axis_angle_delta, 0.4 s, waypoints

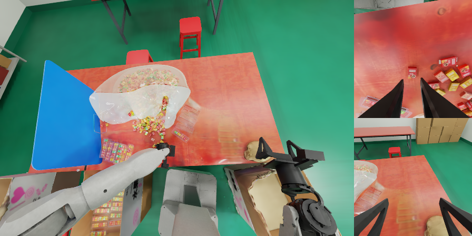R 436 -251 386, 92 -2 -40, -2 -100 0, 89. L 359 189 37, 3 -1 -100, -5 100 -1, 28. Base. Head 15 60. Camera 353 67 840, 29 11 -95, 13 -99 -8

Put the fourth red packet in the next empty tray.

right position: 0.0 0.0 0.0
left position: 0.0 0.3 -0.6; rotation: 0.27 -0.12 -0.96 1.1; gripper: 2.9
base: 0.0 0.0 0.0
